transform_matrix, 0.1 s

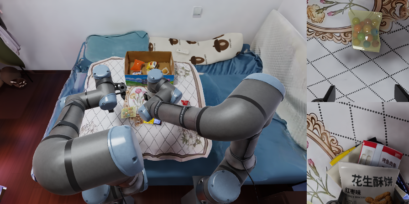R 479 20 60, 4 4 -100, -65 -76 -5, 66. L 460 267 127, 9 7 -99, -98 -17 -10, 87. Camera -102 20 988, 56 0 -83, -2 -100 -1
right matrix: 0.762 -0.646 0.040 0.479 -0.647 -0.761 0.036 0.020 0.007 -0.053 -0.999 0.060; gripper: 0.066
left matrix: 0.176 -0.981 0.088 0.460 -0.983 -0.169 0.075 0.267 -0.058 -0.100 -0.993 0.127; gripper: 0.087

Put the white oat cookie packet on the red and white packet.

right matrix: 0.760 -0.649 0.038 0.478 -0.650 -0.760 0.034 0.018 0.007 -0.051 -0.999 0.053; gripper: 0.067
